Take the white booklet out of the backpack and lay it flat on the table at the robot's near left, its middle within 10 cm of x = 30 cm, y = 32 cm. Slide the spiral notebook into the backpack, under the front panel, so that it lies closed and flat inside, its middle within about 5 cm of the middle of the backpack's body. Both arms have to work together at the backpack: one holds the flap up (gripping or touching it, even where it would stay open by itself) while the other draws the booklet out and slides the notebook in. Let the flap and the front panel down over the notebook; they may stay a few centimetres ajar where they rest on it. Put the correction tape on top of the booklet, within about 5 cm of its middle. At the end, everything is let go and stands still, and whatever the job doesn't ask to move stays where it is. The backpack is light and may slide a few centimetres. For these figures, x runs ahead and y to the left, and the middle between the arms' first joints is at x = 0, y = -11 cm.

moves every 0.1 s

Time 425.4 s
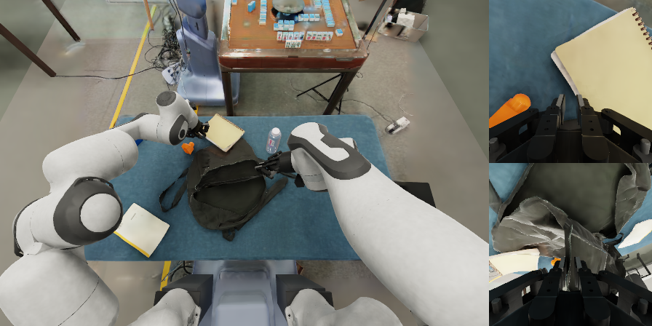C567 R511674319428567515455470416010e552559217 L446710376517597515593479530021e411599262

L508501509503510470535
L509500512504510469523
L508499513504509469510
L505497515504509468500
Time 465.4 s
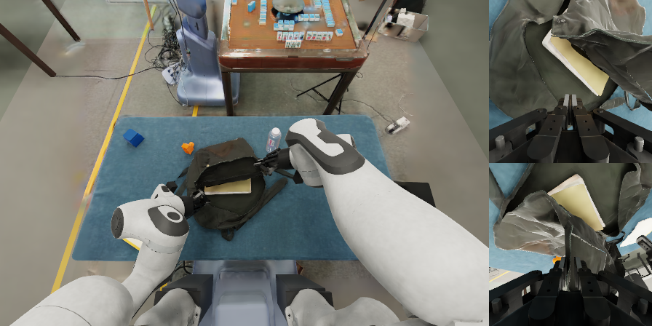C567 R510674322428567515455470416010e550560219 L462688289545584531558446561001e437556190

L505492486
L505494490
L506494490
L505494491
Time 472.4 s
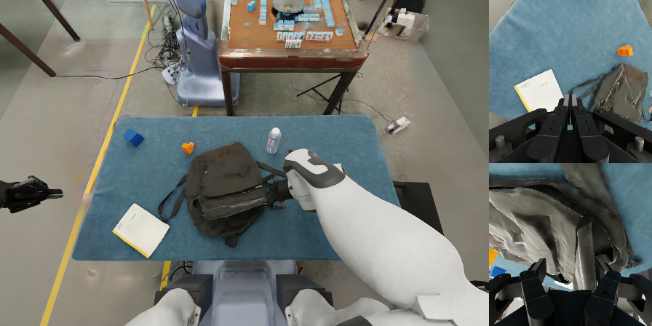C567 R512696296429570500522522405060e548561221 L354645288537590524569456558001e421556199

R505514500508487498500 L470486506498502501499
R504515499510484498520 L468485507499502501499
R504516498512481498520 L466485507499503501499
R504515499510483498520 L473486506499503501499
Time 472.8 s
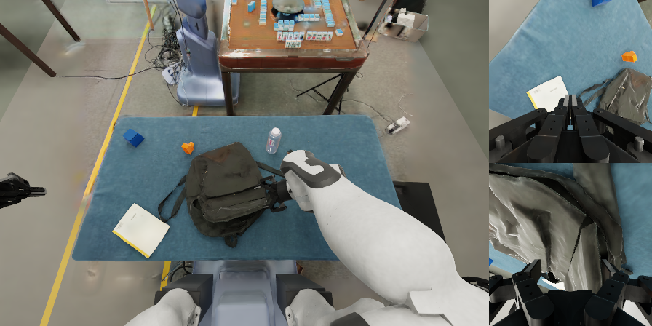C567 R511697294429570497534531411076e547561222 L343642289535591523570458558001e417558205

R502516499511482498508 L483489506
R501517498512479498500 L494493505
R500518497515476499500 L502494505
R499519496515475499500 L505494503
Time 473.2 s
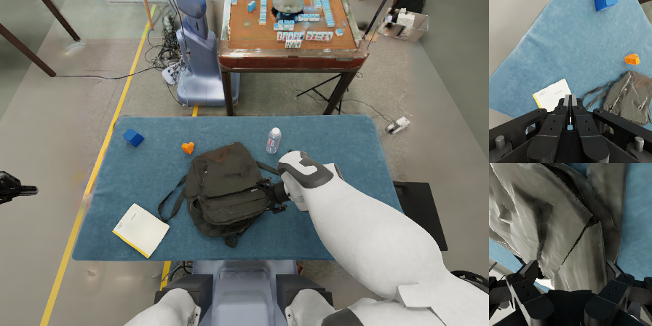C567 R510699292430571494547540421080e545562223 L339642289535591522570459558001e414559208

R499520496516475499500 L506493503
R499520497516474499500 L506493503
R499519497516474499500 L505494503
R499519497516474499500 L505495502
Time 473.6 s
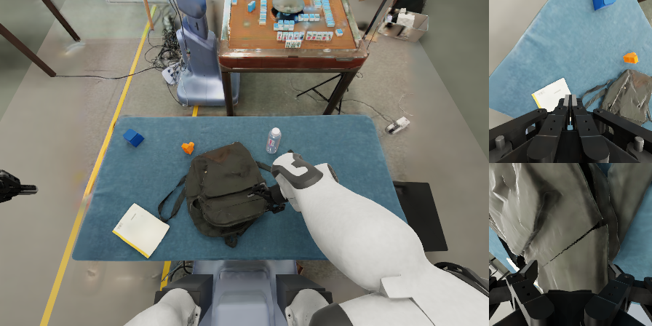C567 R508702289432572489564552444080e543563224 L340641290535591522571459557001e414559208

R499518497516474500505 L504497501
R498517497516474501505 L503498500
R499516498515474502505 L502499499
R501516498515474502500 L501499498
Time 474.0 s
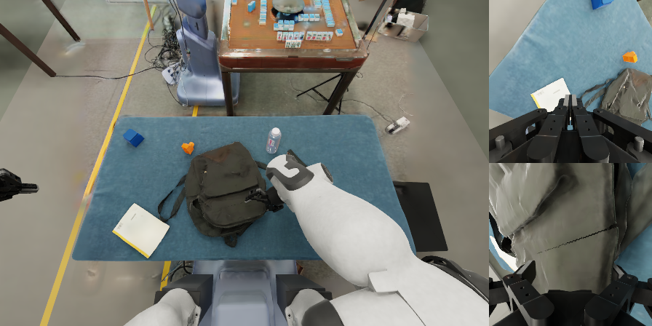C567 R506705287434573484574560469085e541564226 L340640291535591521572459556001e414559208

R511517501512479502500 L501499498
R521518504510483502500 L501499498
R527506507508488500500 L501499498
R529494509506491498500 L502499499
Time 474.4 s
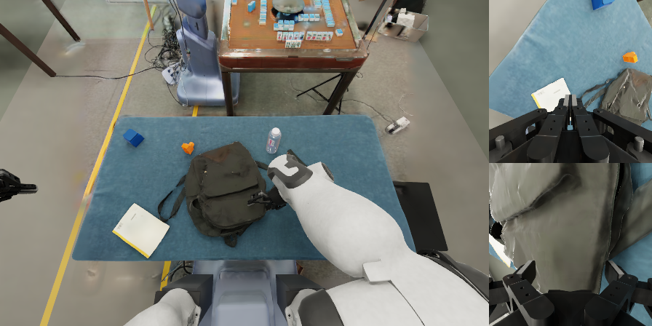C567 R510707286435574481576563486085e541565227 L340640290535591522571459557001e414559208

R531488520506493493500 L502500499
R531485530506495490500 L502500499
R532483537507497488500 L502501499
R533488542507499486500 L501501499
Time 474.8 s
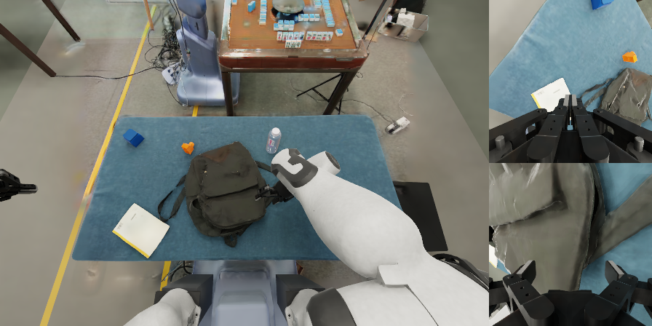C567 R518704292442580481582557493085e543564227 L340640290535591522572459556001e414559208

R534493543506499486500
R535498543506499485500
R528502533504499488500
R530506534504499487500
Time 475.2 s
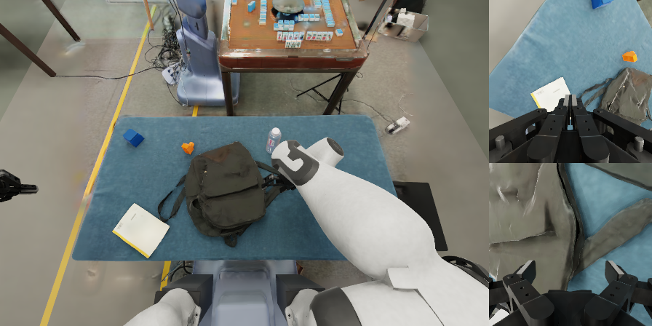C567 R526700304453587487588547497085e544564227 L341640290536591522571459557001e414559208

R533510536504499486500
R537513542504499483500
R532513536503499486500
R532514538503499485500
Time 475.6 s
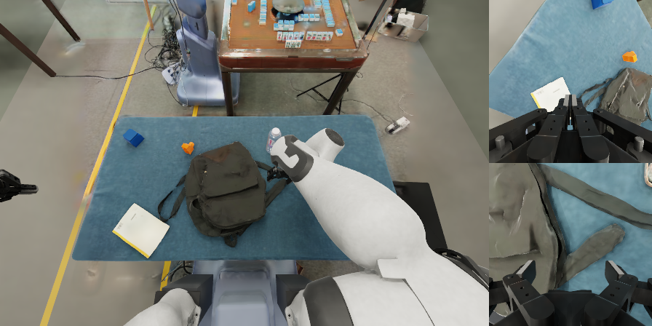C567 R533701313463593490593537499085e542566229 L341640290536591522571459557001e414558208

R534514540503499485500
R538513544504499483500
R532512537503499486500
R533512538503499486500
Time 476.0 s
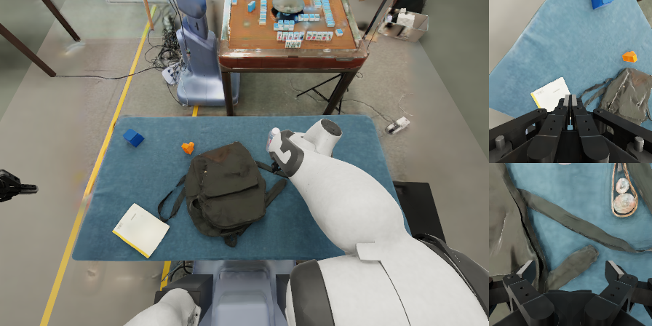C567 R540701322475597494597526501085e539569234 L341640290536591522571459557001e414558208

R534513538503499485500
R535512539503499485500
R533512537503499486500
R525512528502499489500
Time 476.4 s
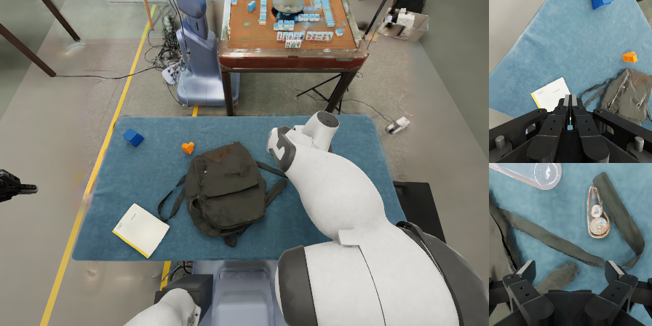C567 R547702331485599497599515502085e536572238 L341640290535591522571459557001e414558208

R523512524501499490500
R521511521501499491500
R521510520501500491500
R520509519502500492500
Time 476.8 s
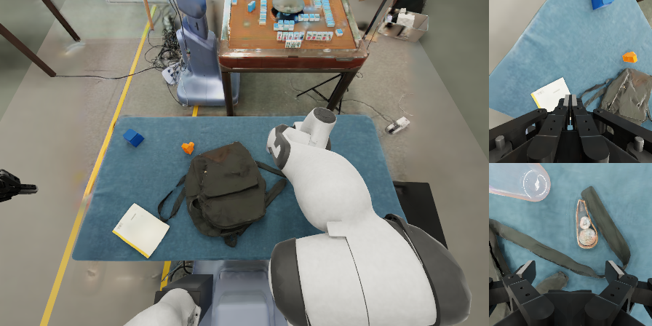C567 R551703335491600498600509503085e534574240 L340640290535591522571459557001e414558208

R519509518501500493500
R518510516501499493500
R517510516501499493500
R517510515501500493500
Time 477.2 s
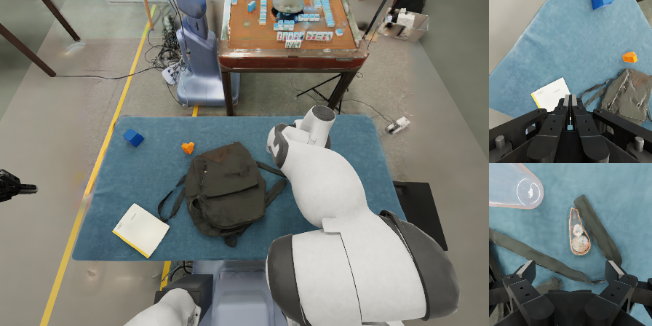C567 R553703338494600500600506503085e534576242 L340640290535591522571459557001e414558208

R516510514501500493500
R515509512500500494500
R513509510500500495500
R512509508500500496500
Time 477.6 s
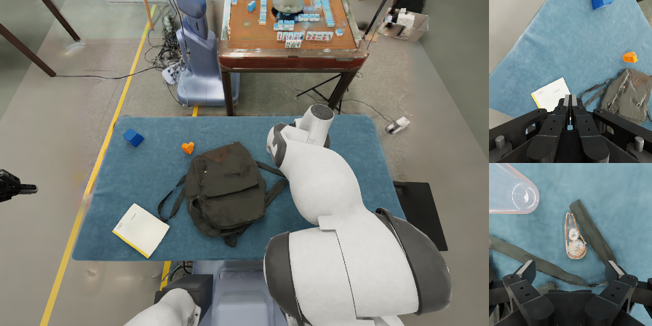C567 R554703340496600500600504503085e533577243 L340640290535591522571459557001e414558208

R511509507500500496500
R511509506500500496500
R511508506500500496500
R509508506
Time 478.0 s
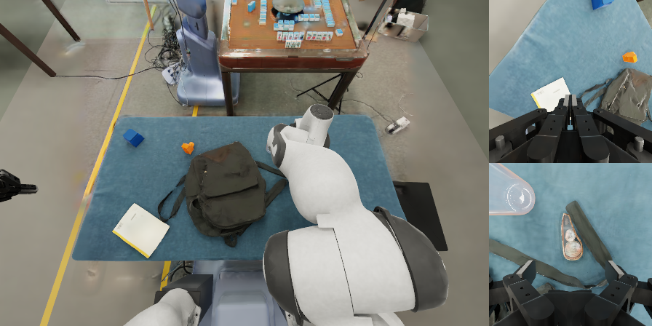C567 R555703340498600500600502503085e533577243 L340640290535591522571459557001e414558208

R506506505
R502504503
R499501501
R497499500
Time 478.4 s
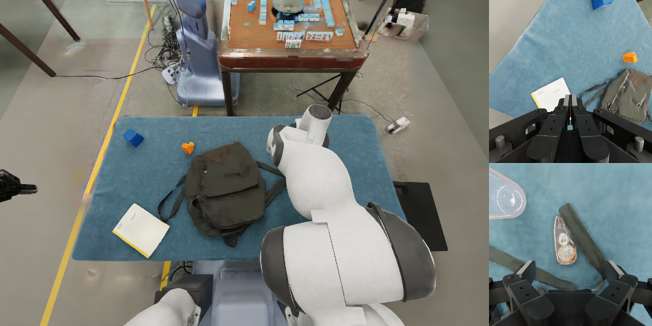C567 R557706342501600500600499503085e532579245 L340640290535591522571459557001e414558208

R497498499
R498498499
R499498498
R499498498
R499498498
R498497498
R498497498
R498497498
R498497498
R499498498
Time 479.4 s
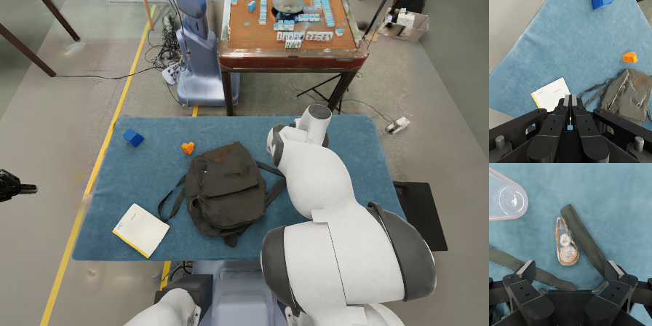C567 R557705342500600500600500503085e532579245 L340640290535591522571459557001e414558208

R499498498
R500499497
R500500497
R500501497
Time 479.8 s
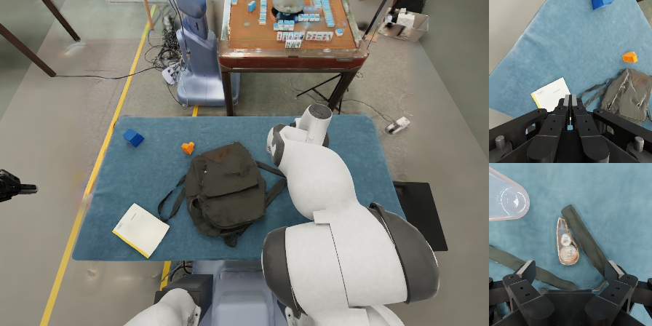C567 R557705342500600501600500503085e532579245 L340640290535591522571459557001e414558208

R500501498
hold
hold
hold
hold
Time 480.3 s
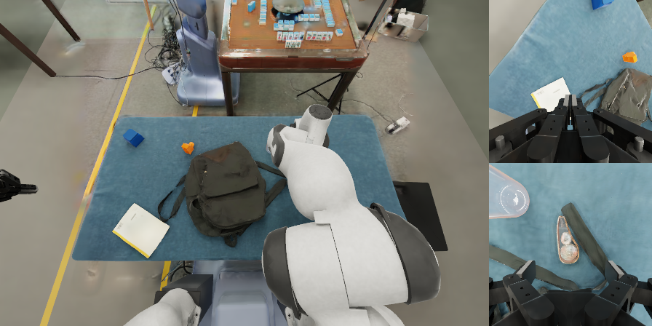C567 R557705341500600500600500503085e533579245 L340640290535591522571459557001e414558208

R499513500500497500469
R499523499500494500469
R499528499500493500470
R501531500500493500484
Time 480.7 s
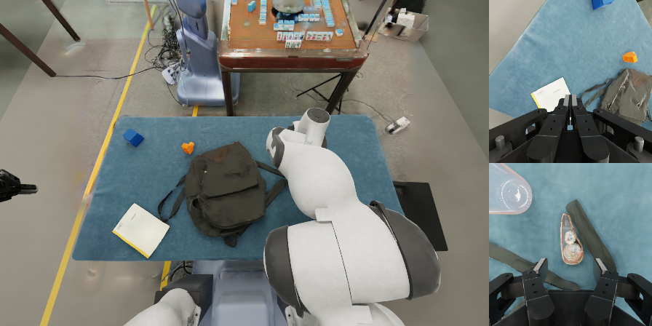C567 R555709340498600500600502506055e533579246 L340640290535591522571459557001e414558208

R504530503500493499500
R505529505500494499500
R505526506500495499500
R504524507500496499500
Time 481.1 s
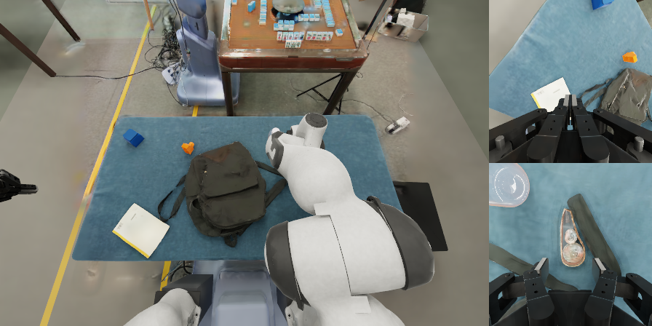C567 R555713339499600499600501509054e534581247 L340640290535591522571459557001e414558208

R503522508501497499500
R503521509
R503522509
R503522509
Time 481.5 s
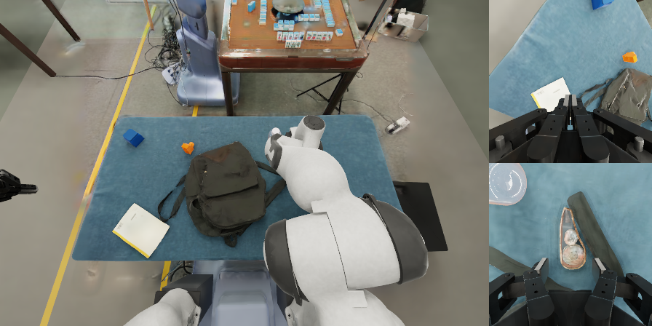C567 R555716339500600499600500510054e534582248 L340640290535591522571459557001e414558208

R503521509
R503518509
R503515510
R503513510
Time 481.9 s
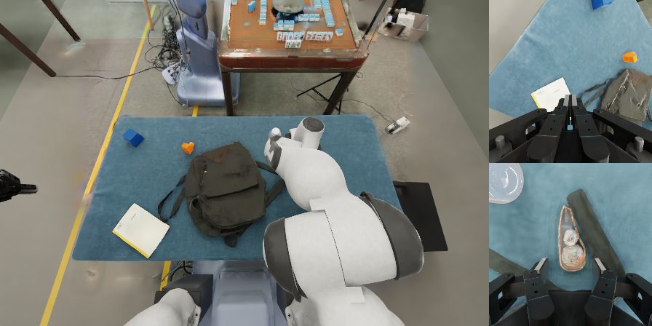C567 R555718338500600499600500510054e533583249 L340640290535591522571459557001e414558208

R503512510
R503512510
R503512509
R503510506
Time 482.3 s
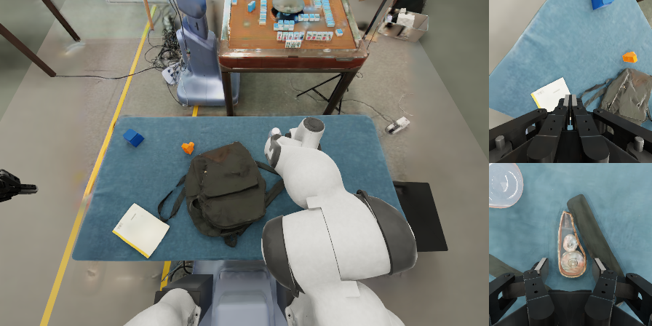C567 R555720340499600500599501511054e533585251 L340640290535591522571459557001e414558208

R503507504
R502502502
hold
hold
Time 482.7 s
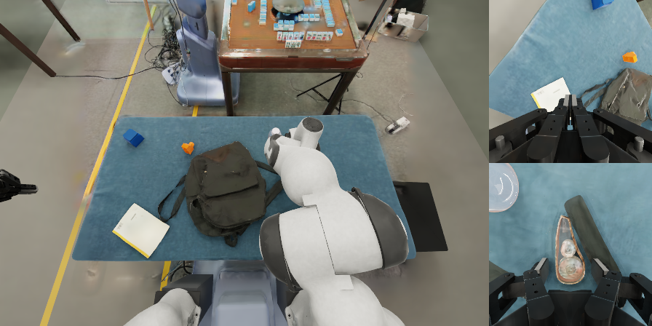C567 R556721341499600500599501512054e532587252 L340640290535591522571459557001e414558208

hold
R501499498
R501499498
R501499498499500500476
R501498498499500500476
R500499498499500500460
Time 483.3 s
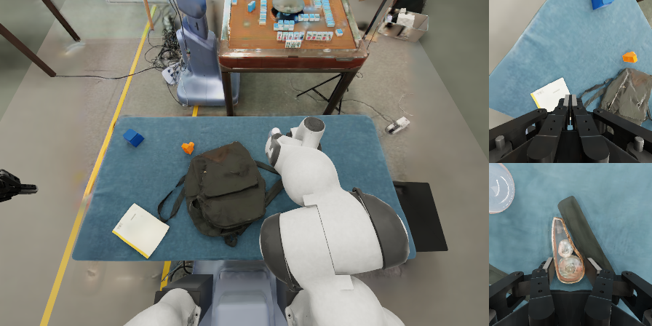C567 R557721342500600501599500511040e532587252 L340640290535591522571459557001e414558208

R495501496499500501460
R495503495499500500464
R496503495499500501464
R496503495499500501464
R496503495
R496503495
R496503495
R496503495
R496503495
R496503495
R496503495
R496503495
R496503495
R496503495
R496503495
R496503495
R496503495
R496503495
R497493496
R498483497
R497468493
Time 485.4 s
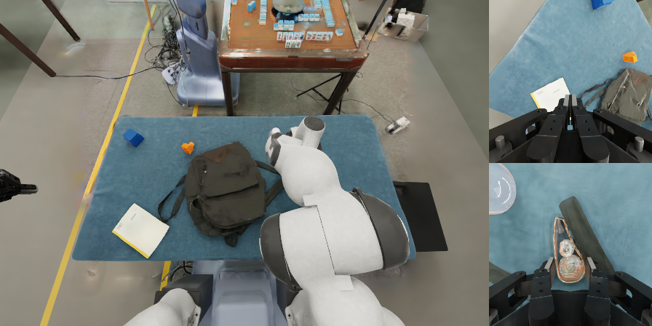C567 R557720342499600500599500512037e532586251 L340640290535591522571459557001e414558208

R496454490
R495442486
R496436483
R498448483
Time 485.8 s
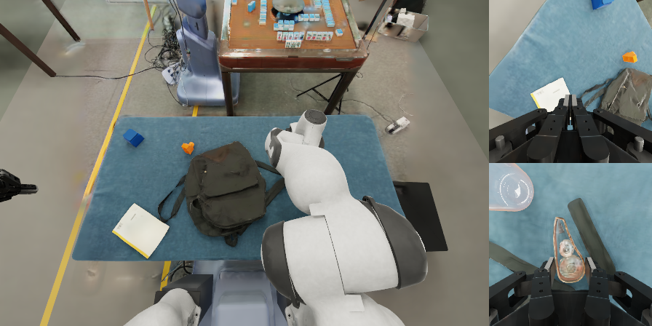C567 R555712341500600500599500514037e532582248 L340640290535591522571459557001e414558208

R500463485
R503477487
R505486490
R506488493500503498490
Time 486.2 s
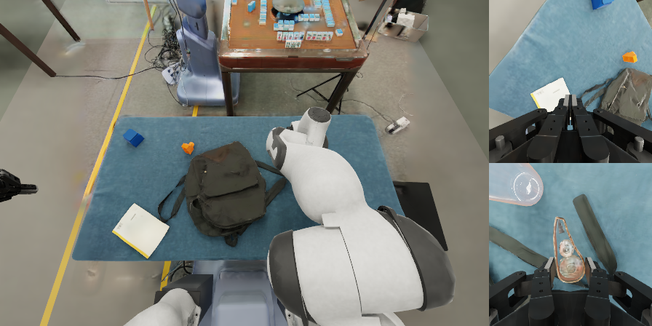C567 R554705339498600500599502513037e535577243 L340640290535591522571459557001e414558208

R505488495500502498490
R503487497
R501489497
R500492497
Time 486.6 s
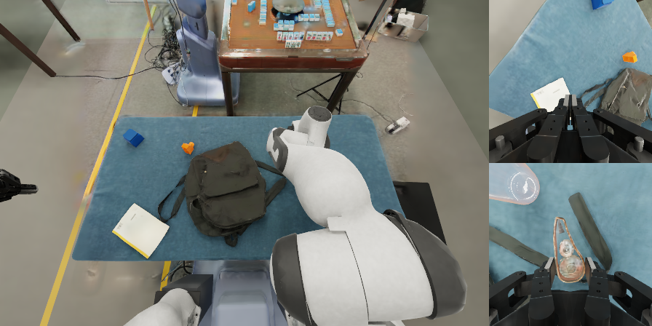C567 R555703338499600500599501512037e535575242 L340640290535591522571459557001e414558208

R500496498
hold
R500502500
R500503501
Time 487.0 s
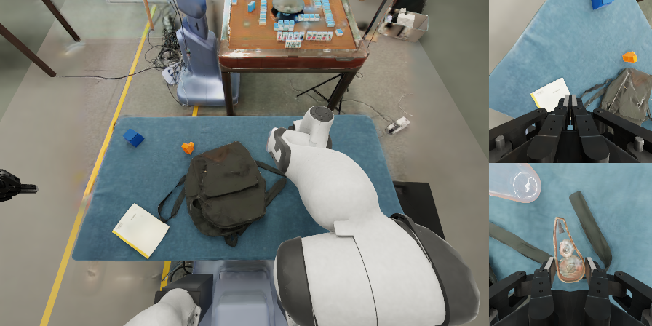C567 R555702337499600500599501512037e536574240 L340640290535591522571459557001e414559208

R500503502
R501503502
R501502502
R501502503
R501502503
R501502503
R501502503
R501502503
R501502503
R501502503
R501502503
R501501502
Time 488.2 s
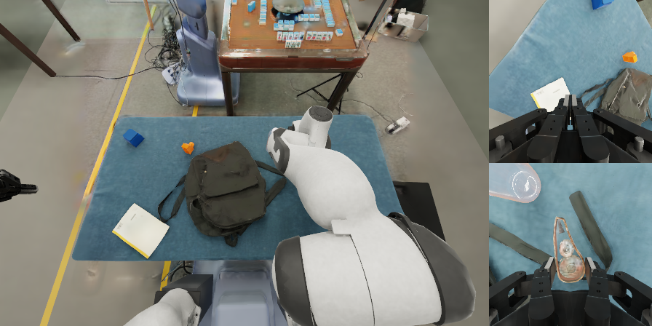C567 R555702337499600500599501512037e536574241 L340640290535591522571459557001e414559208

hold
hold
hold
hold
R488495493
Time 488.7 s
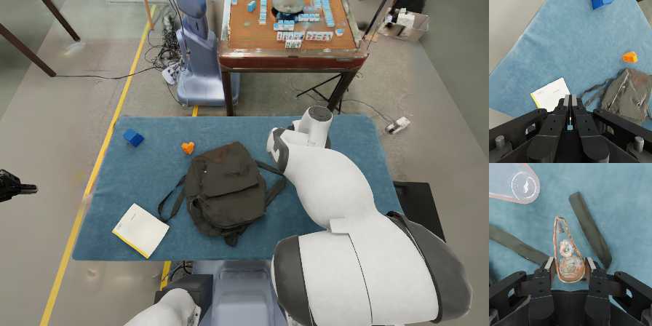C567 R555702338500600500599500512037e535575241 L340640290535591522571459557001e414559208

R475490485
R472489484
R463485477
R460481471
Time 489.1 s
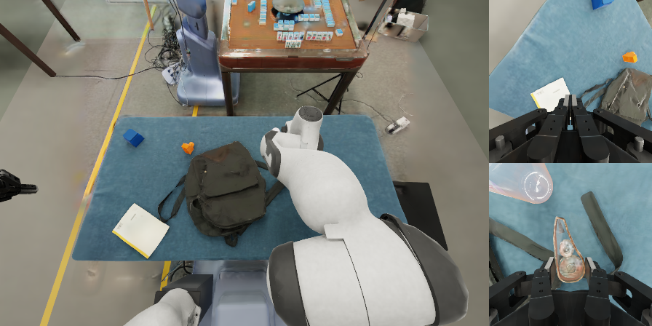C567 R548702336502600499599498511036e534574239 L340640290535591522571459557001e414559208

R458478466
R466479468501500503490
R465480467501499503490
R464481467501499503490
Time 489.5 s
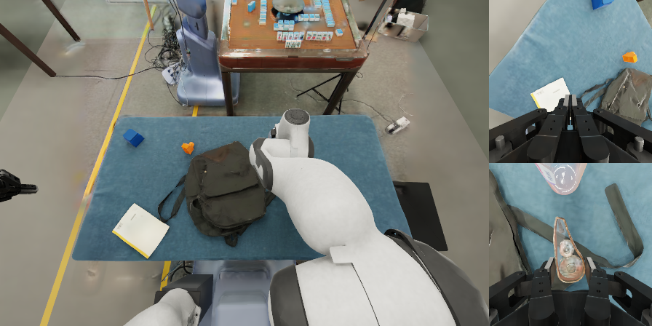C567 R537697331502600499599498512036e534570233 L340640290535591522571459557001e414559208

R460482466501499503490
R467485471501499503490
R464486471501498503490
R463488471501497503490
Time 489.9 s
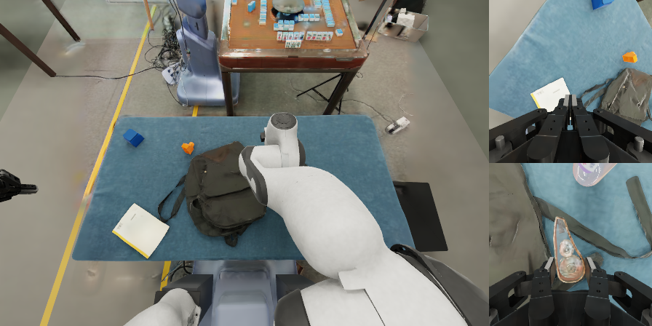C567 R527694325502600499599498512036e534567228 L340640290535591522571459557001e414559208

R458488469501496503490
R464490472501497503490
R461490472501496504490
R460490471501496504490
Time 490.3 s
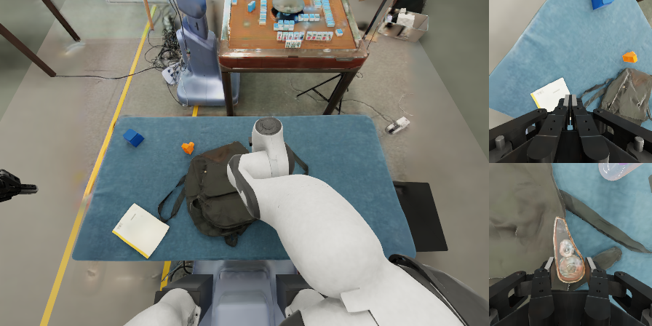C567 R516693321502600499599498515036e534565224 L340640290535591522571459557001e414559208

R456490470501496503490
R464490473501496503490
R462490473500496503490
R461490472500496503490
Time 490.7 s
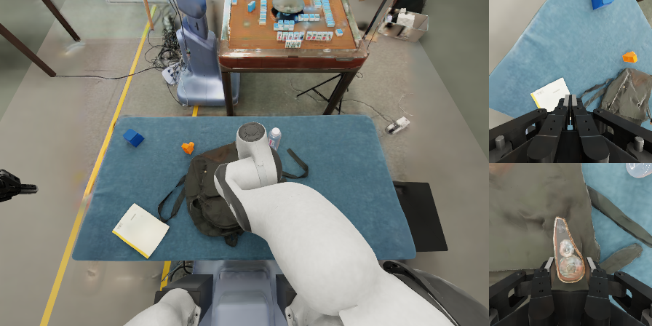C567 R505692316502600500598498518036e533564222 L340640290535591522571459557001e414559208

R458490470500496503490
R465491473500496503490
R463491473500496503490
R462491473500496503490
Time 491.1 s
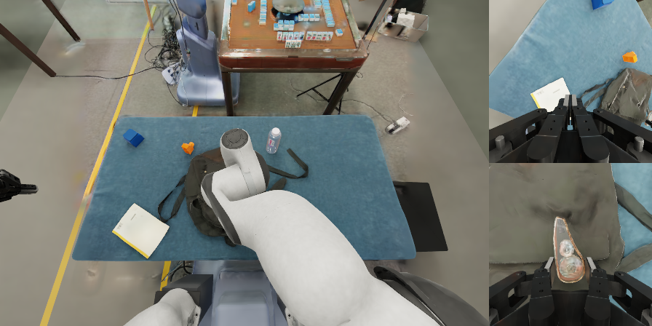C567 R495691311501600500598499521036e532564220 L340640290535591522571459557001e414559208

R458490472500496503490
R465490476500496502490
R463490476500496502490
R462491476500496502490
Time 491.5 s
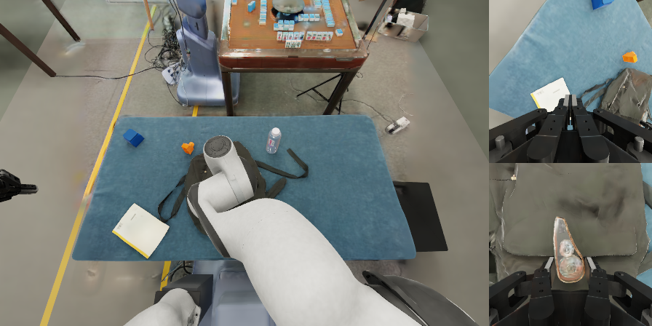C567 R483691305501600500597499524036e530564218 L340640290535591522571459557001e414559208

R458492474499496502490
R466493478499496501490
R464495478500496501490
R463497479500496501490
